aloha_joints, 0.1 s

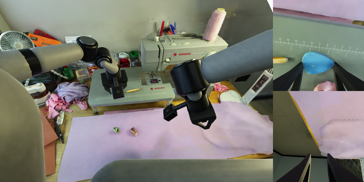R joints -94 34 -101 -126 25 86 -58, 299 -167 151, -17 -47 -86, 98 -11 -14, 25. L joints -57 49 -60 -97 -36 -36 -71, 498 152 102, 9 2 -100, -27 96 0, 47. Torso joints 560. Base. Camera 65 60 545, 70 0 -72, 0 -100 0
[-0.998, 0.852, -1.040, -1.685, -0.629, -0.620, -1.234, 0.53, -1.641, 0.600, -1.768, -2.191, 0.431, 1.508, -1.008, 0.28, 0.560, 0.000, 0.000, 0.000]

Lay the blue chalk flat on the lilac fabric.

[-1.007, 0.862, -1.049, -1.697, -0.608, -0.625, -1.238, 0.45, -1.641, 0.600, -1.768, -2.191, 0.431, 1.508, -1.008, 0.29, 0.560, 0.000, 0.000, 0.000]
